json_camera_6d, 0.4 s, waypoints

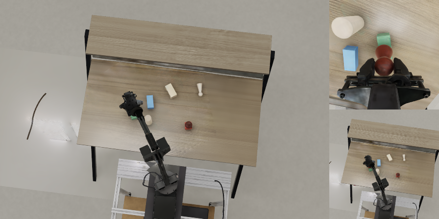R -141 -10 1973, -1 22 97, -98 19 -5, 31. Camera 2019, 0 -22 -98
{"arm": {"position": [-0.141, -0.010, 1.973], "rotation": [0.199, 0.956, -0.217, -0.980, 0.193, -0.052], "gripper": 0.031}}

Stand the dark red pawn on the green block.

{"arm": {"position": [-0.143, -0.005, 1.980], "rotation": [0.203, 0.953, -0.226, -0.979, 0.197, -0.052], "gripper": 0.020}}
